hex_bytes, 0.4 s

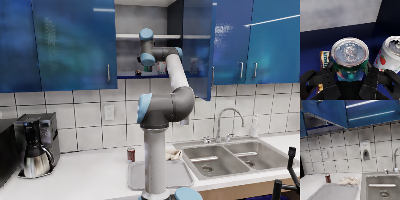R -12 67 1384, 3 58 82, 100 0 -3, 54. Camera 784, 0 22 98, 100 0 0

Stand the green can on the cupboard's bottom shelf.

7E57FF80D800800800D4E
